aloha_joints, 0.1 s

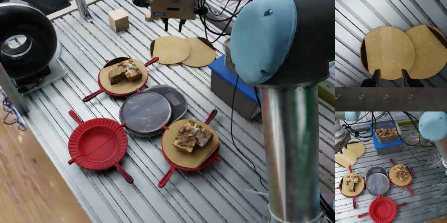R joints -20 -53 58 -95 -90 27, 735 -148 103, 0 0 -100, -73 -68 0, 37. Camera 141 399 729, 44 -39 -81, -65 -76 2
[-0.352, -0.930, 1.013, -1.652, -1.577, 0.476, 0.34]

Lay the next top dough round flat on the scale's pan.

[-0.338, -0.914, 0.963, -1.617, -1.577, 0.490, 0.40]
